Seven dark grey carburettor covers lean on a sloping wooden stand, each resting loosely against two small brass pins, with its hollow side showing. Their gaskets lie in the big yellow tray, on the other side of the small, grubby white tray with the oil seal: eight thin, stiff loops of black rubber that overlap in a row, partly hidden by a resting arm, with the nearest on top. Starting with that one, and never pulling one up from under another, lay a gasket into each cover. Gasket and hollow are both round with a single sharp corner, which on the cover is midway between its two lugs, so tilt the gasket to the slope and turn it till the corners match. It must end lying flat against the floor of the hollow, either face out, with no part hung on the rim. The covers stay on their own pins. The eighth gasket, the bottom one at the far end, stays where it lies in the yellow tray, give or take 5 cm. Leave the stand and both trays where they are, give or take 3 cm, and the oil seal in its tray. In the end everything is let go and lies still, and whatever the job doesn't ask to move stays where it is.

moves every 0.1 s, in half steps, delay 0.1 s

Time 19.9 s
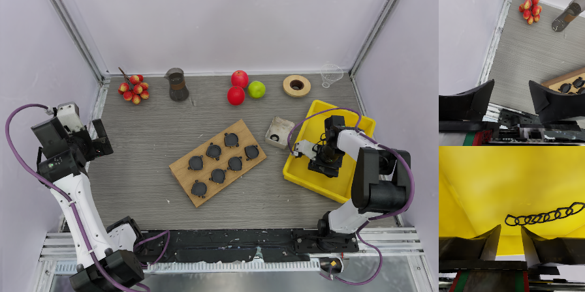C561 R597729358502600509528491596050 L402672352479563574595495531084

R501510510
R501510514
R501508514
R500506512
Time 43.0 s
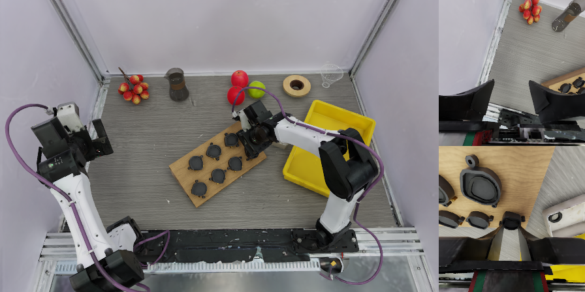C561 R527721374474592531578501563037 L402672352478563574595495531084

hold
hold
R500500500500500500514
R498500499500500500514
R498498499500500500512
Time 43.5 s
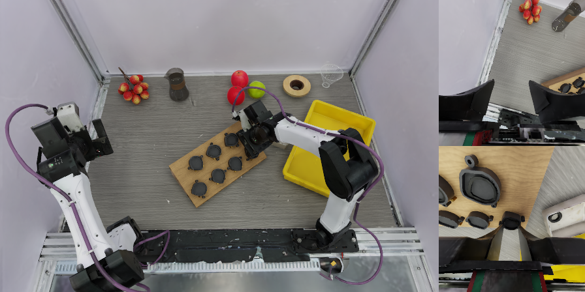C561 R527721374474592531578501563043 L402672352478563574595495531084

R498498499
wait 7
R512488500500502500500
R525476500498504499500
R558462498495512497500
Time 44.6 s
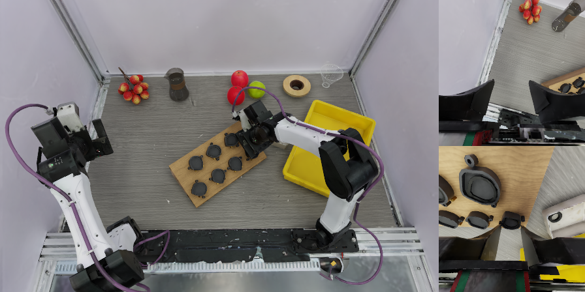C561 R527721374474592530578501563050 L402672352478563574595495531084

R587450501492518498500
R622444500489526496500
R640446496485530494500
R650454491481530494500
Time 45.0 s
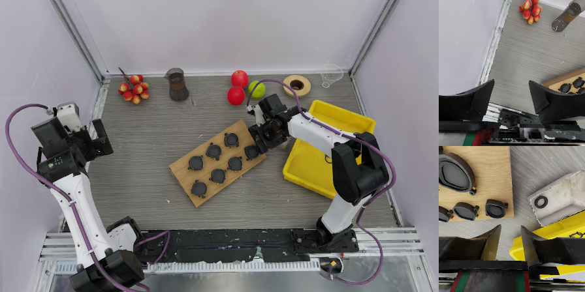C561 R541715375480593530585501553050 L402672352478563574595495531084

R652462487481530494500
R651472484481528494500
R652480483482528492500
R649492485483528493500
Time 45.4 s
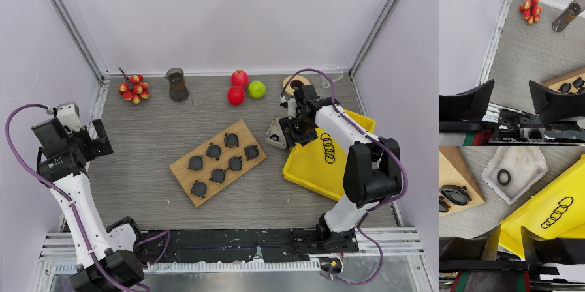C561 R567711374490596525594501534050 L402672352478563574595495531084

R649504488486528492500
R636526492487526490500
R621546493487524490500
R589566497486518492500
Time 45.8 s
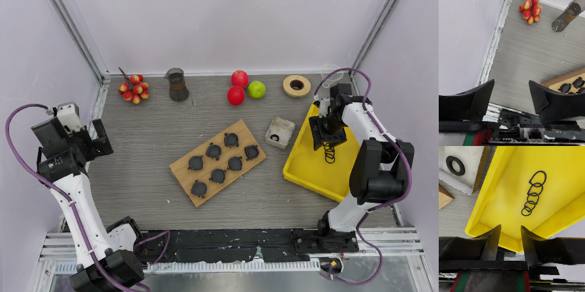C561 R590711373498598520599499515050 L402672352478563574595495531084

R567576503491516492500
R541572505494510494500
R526568503496508495500
R513552505498504496500
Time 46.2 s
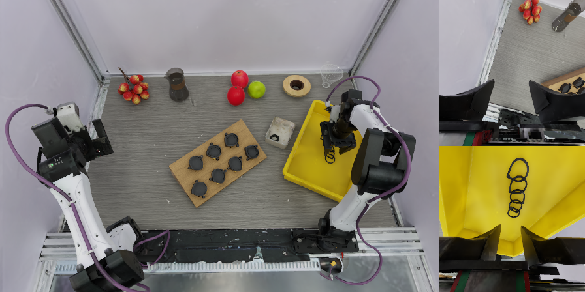C561 R600720372502599515600497507050 L402672352478563574595495531084

R509542505
R507530504
R506524501
R504522500
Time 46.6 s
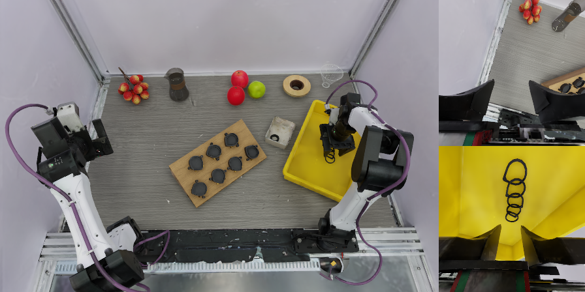C561 R601724373504599516600495506050 L402672352478563574595495531084

R504520498
R503520495
R503518495
R503512495
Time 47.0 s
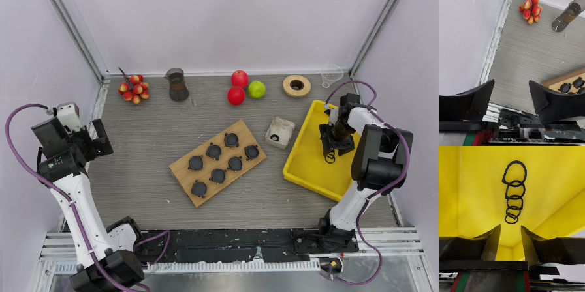C561 R601725373504599515600495506050 L402672352478563574595495531084

R503504499
hold
hold
hold
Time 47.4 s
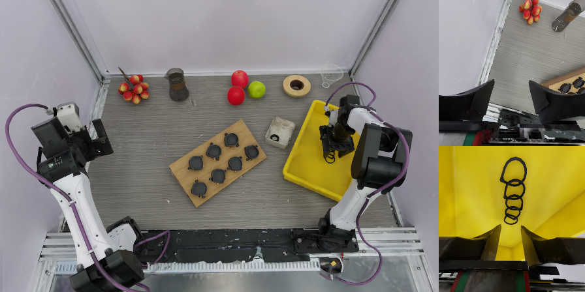C561 R601726373504599514600495506050 L402672352478563574595495531084

hold
R498508499
R498514499501500503500
R498520499
R500522500
R499518502500500504500
R500518504
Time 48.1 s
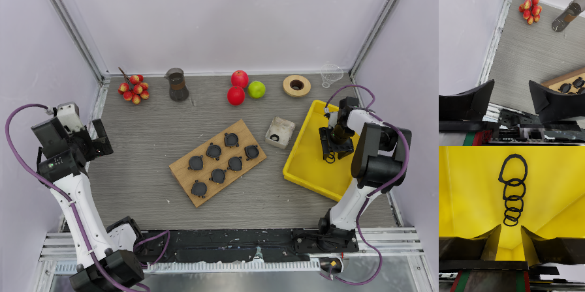C561 R602729372504599514600495505050 L402672352478563574595495531084

R498518503
R496514502
R495508502
R495502502
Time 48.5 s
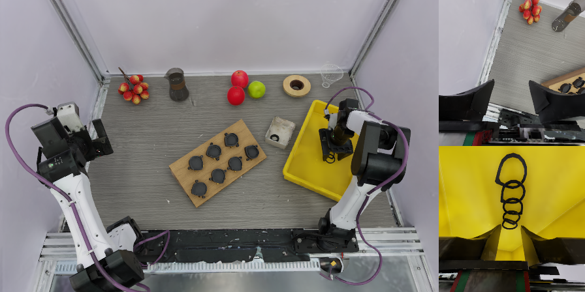C561 R602731372504599513600496504050 L402672352478563574595495531084

R495502502
R495502502
R495502502
R495500502
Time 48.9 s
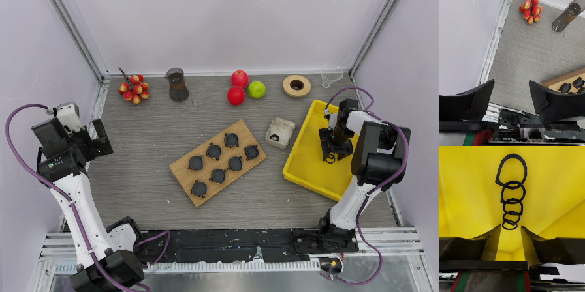C561 R602732372504599514600496504050 L402672352478563574595495531084

R496500500
hold
hold
hold
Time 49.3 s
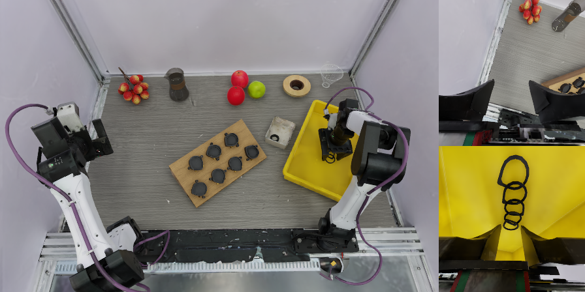C561 R601732372502599514600497505050 L402672352478563574595495531084

hold
hold
R501500498500498500480
R501500498500500500480
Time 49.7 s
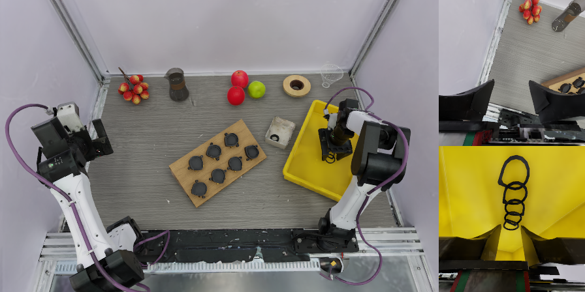C561 R601732372502599514600497505048 L402672352478563574595495531084

R501500498500500500485
R500500500501500498494
R500500500501500498494
R500500500500500500494
R500500500500500500504
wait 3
R498482499501496498500
R494464499501494498500
R478430494503480499500
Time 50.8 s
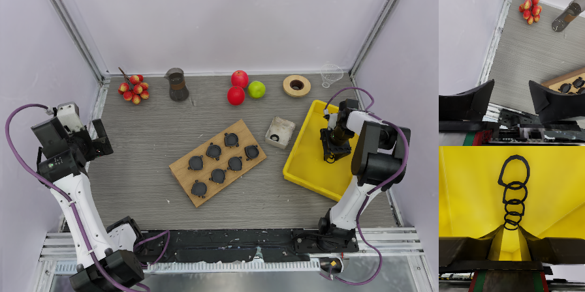C561 R601732372502599514600497506037 L402672352478563574595495531084

R462396490503468499500
R424370484507454499500
R391360482512444500500
R359382464509438500500
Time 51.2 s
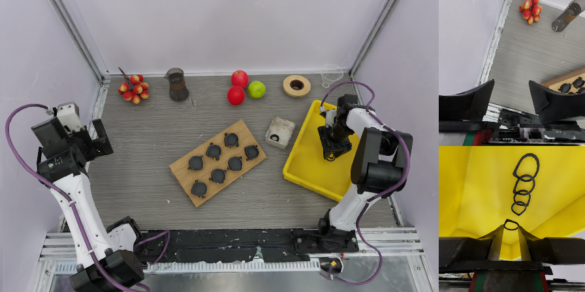C561 R596721371501599516598496519037 L402672352478563574595495531084

R347406450506438501500
R342430445504440500500
R342446443504442500500
R343462441505444498500
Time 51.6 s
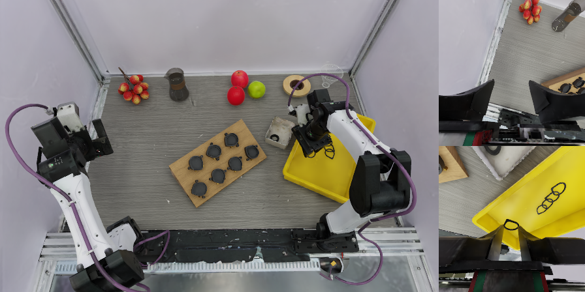C561 R572708365495598520585494552037 L402672352478563574595495531084

R346470443509448496500
R347478446512452495500
R349480449516454495500
R347484457518456496500
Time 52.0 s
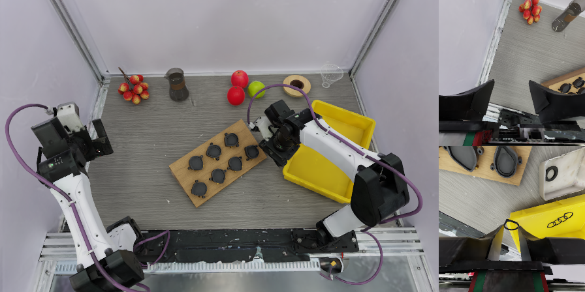C561 R546706355489597519562492578037 L402672352478563574595495531084

R340488469522456498500
R334496477523456499500
R331500478525456500500
R329504477527456501500
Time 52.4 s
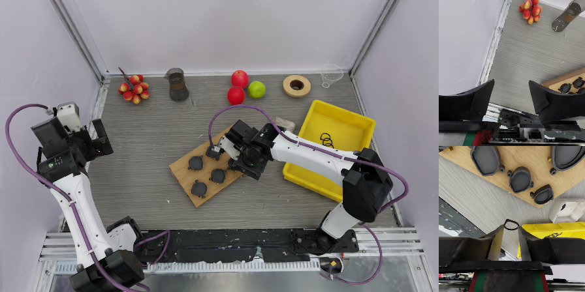C561 R523708346486597521536486592037 L402672352478563574595495531084

R326504478527454501500
R336508481526456503500
R349508483526456503500
R373510488524462502500
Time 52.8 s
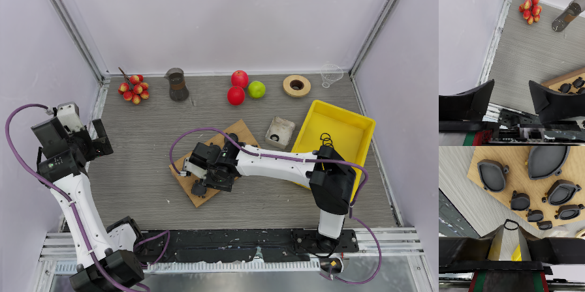C561 R499712339482595524512478597037 L402672352478563574595495531084

R389508493523466504500
R410506497520476505500
R427504500516482504500
R445498503513490505500
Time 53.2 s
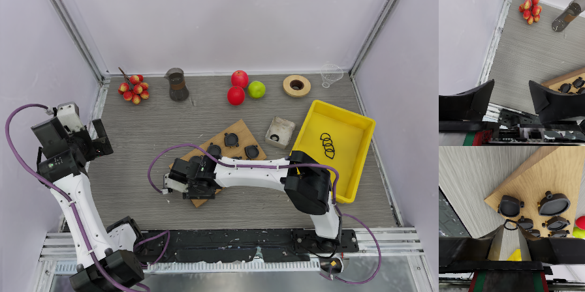C561 R485718336480594527495472596037 L402672352478563574595495531084

R458494506510494506500
R468488507509496508500
R471484507509498508500
R472484505508498507500
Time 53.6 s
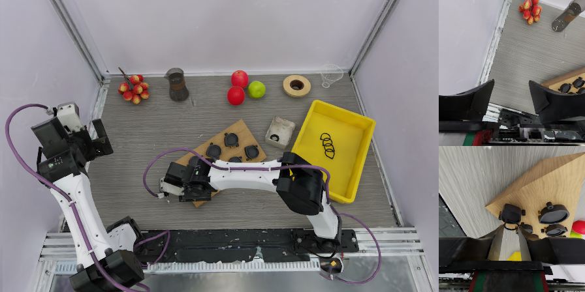C561 R482719336479594528492470595037 L402672352478563574595495531084

R475484504508500507500
R477484503506500506500
R476484502506498506500
R478484502506498506500
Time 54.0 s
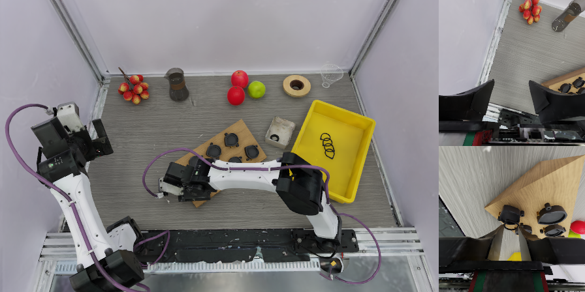C561 R481719337478593529492469595037 L402672352478563574595495531084

R486490501504500505500
R495496502
hold
hold
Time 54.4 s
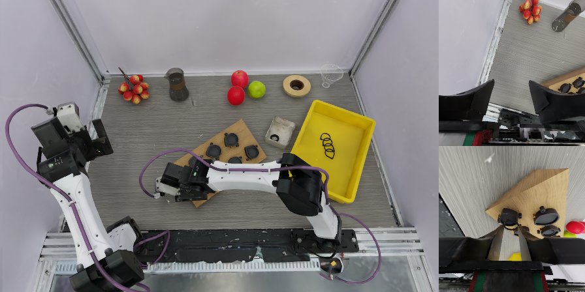C561 R479717337476592531492466594037 L402672352478563574595495531084

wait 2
R500506500
R500512500
R501516498499502502500
R503520499
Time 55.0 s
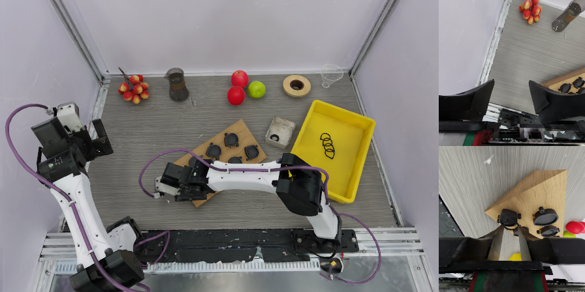C561 R478717337475592531492466594037 L402672352478563574595495531084

R506524497
R511524497
R515526494497502494500
R516522495497502494500
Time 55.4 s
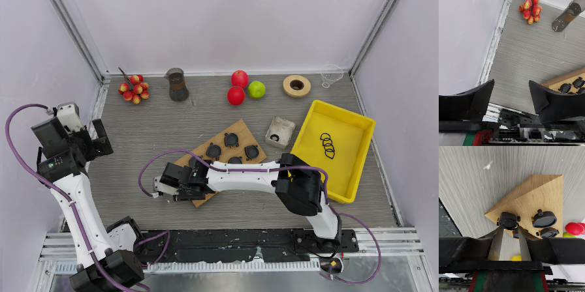C561 R477718337473591532493465593037 L402672352478563574595495531084

R516520495497502494500
R515514494498502496500
R515514494
R515514494
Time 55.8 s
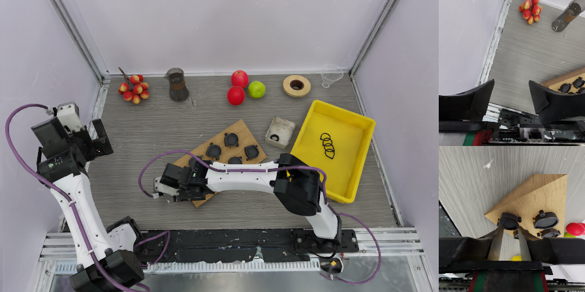C561 R477719337474591532493466594037 L402672352478563574595495531084

R509508496
hold
hold
hold
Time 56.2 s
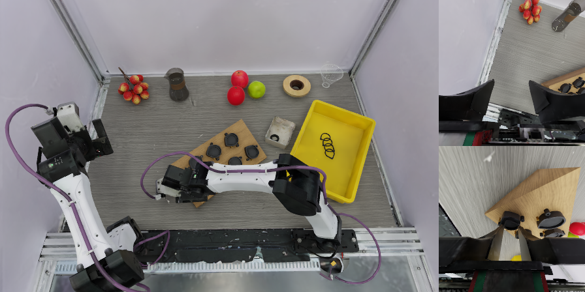C561 R479721337476592531493466594037 L402672352478563574595495531084

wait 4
R500494500
R500492500
R500492500
R500492500
R500492500
R498492499
R498492499
R500492500
R500492500
R500494500
R500494500
R498494499
R498494499
R498494499
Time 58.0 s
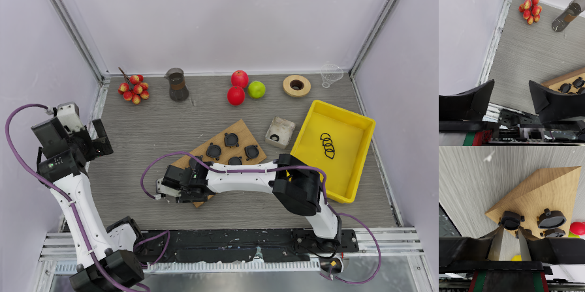C561 R479721337477592531493467594037 L402672352478563574595495531084

R497494501
R496492500
R497494501
R497494501
R497496501
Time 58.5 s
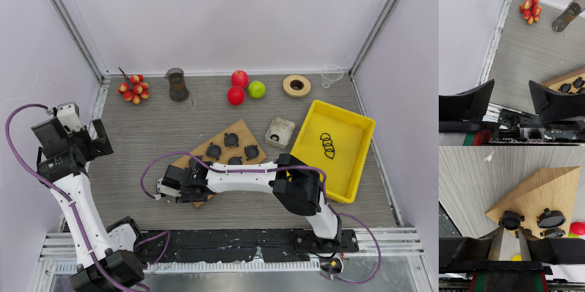C561 R479721336477592531493467594037 L402672352478563574595495531084

R498496499
hold
hold
hold
hold
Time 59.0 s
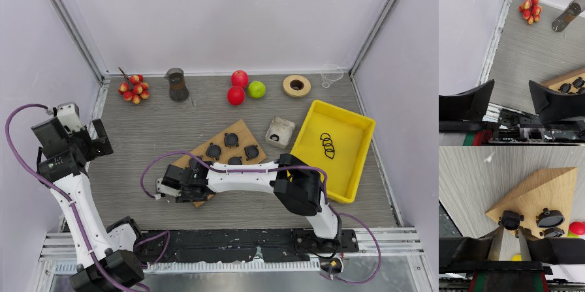C561 R479720336476592531493467594037 L402672352478563574595495531084

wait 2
R500500500501500498514
R500500500501500498514
R500500500501500498512
hold
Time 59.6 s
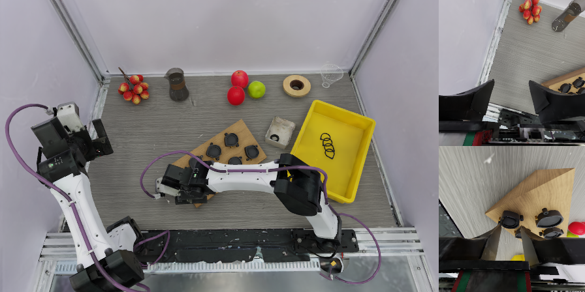C561 R479720337476592531493466594049 L402672352478563574595495531084

R503506499
R503506499
R502504501
R502504501
R501504503
R501504503
R501504503
R502506501
R502506501
R502506501
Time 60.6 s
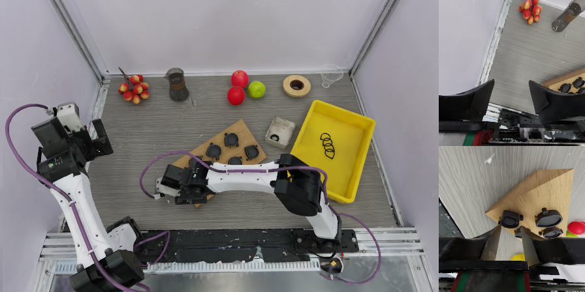C561 R479719336476592532493466594050 L402672352478563574595495531084

R502506501
R500506500
R500506500
R502506501
R502506501
R502506501
R500506500
R500506500
R500504500
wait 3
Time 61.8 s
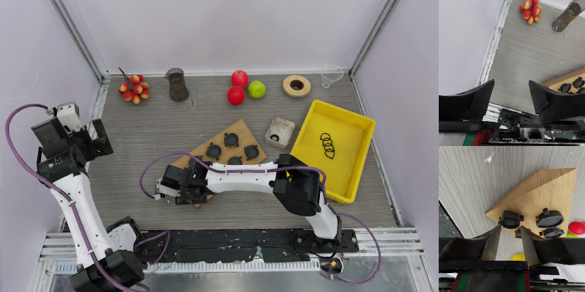C561 R479720336477592531493466594050 L402672352478563574595495531084

hold
R510486506497502501500
R524472511496506502500
R556458523494518503500
R585444528487528507500
R628434542483542509500
R654430545480550512500
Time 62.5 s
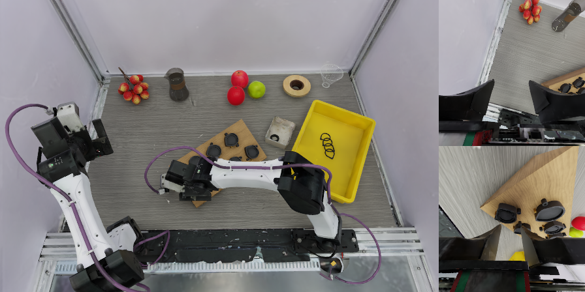C561 R485718340479593531500468595050 L402672352478563574595495531084

R666442543478554511500
R667456537476554510500
R666470532475554507500
R665478529475554507500
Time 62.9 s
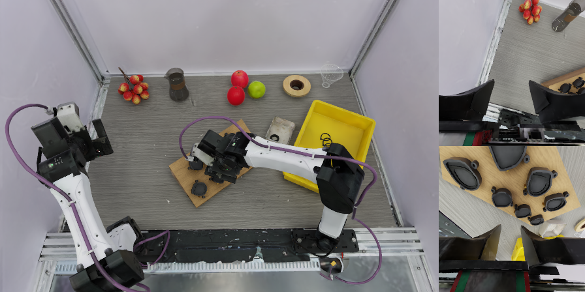C561 R509708350484594530529475593050 L402672352478563574595495531084

R665484529477554508500
R666486527477552508500
R664490526479552509500
R661494524480550507500
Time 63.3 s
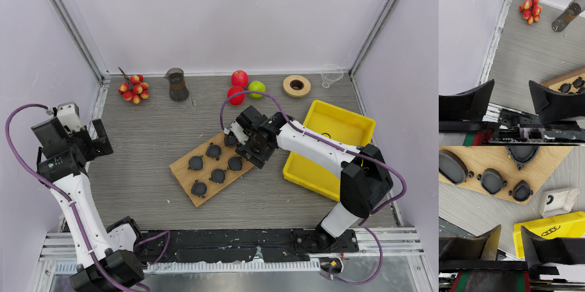C561 R535705360490596527558484580050 L402672352478563574595495531084

R657502522480548507500
R655506523481544505500
R652512524483544506500
R650518527483544506500
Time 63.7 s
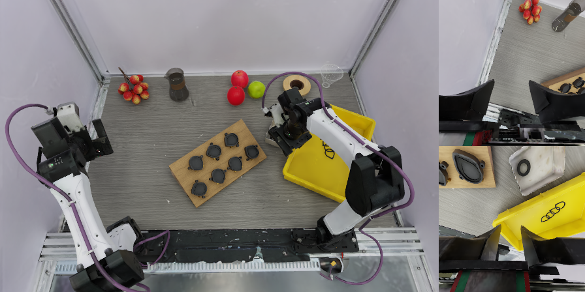C561 R562705367496597522581490558050 L402672352478563574595495531084

R643530535484544507500
R640536540487544507500
R623546538490540506500
R608554536494536506500
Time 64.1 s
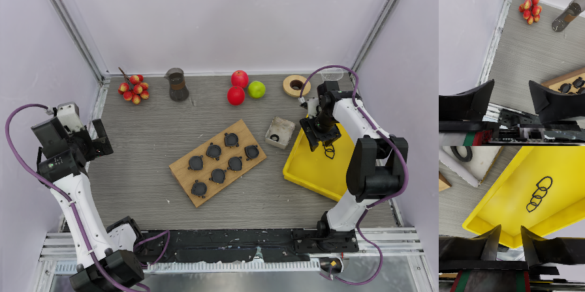C561 R587710373501599515595494532050 L402672352478563574595495531084

R578560533498530503500
R558562531501526503500
R534554526505520503500
R522548522506518501500
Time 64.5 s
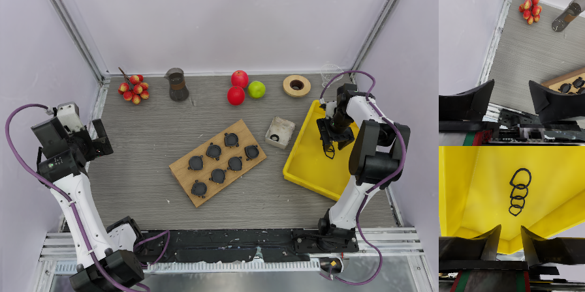C561 R600720376503600509599496516050 L402672352478563574595495531084

R513534517506512501500
R506530506503508502500
R502524497
R502518492
